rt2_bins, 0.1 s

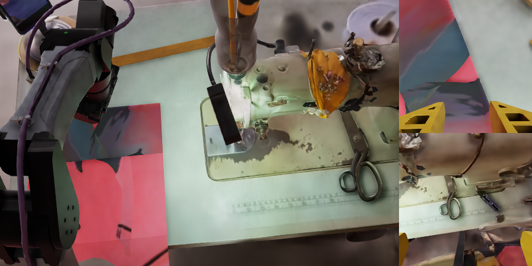R 274 -277 298, 45 -1 -89, -2 -100 -1, 93. L 408 271 84, 15 30 -94, 96 -25 8, 33. Camera 5 4 863, 40 7 -91, 3 -100 -7

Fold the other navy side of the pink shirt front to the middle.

0 128 128 128 128 128 128 0 138 131 127 124 130 142 162
